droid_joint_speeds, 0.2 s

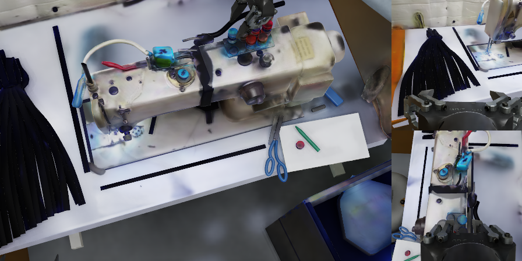R joints -117 -63 68 65 65 -9 -69, 592 -170 285, 0 31 -95, 100 3 1, 34. L joints 109 -81 -73 -135 -13 34 45, 298 328 129, 77 -22 -59, -26 -96 2, 103. Camera 168 28 1095, 29 -8 -95, -27 -96 0

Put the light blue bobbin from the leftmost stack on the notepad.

[-0.04, 0.00, 0.00, 0.02, 0.00, 0.00, 0.06, 0.67, 0.00, 0.00, 0.00, 0.00, 0.00, 0.00, 0.00, 0.00]
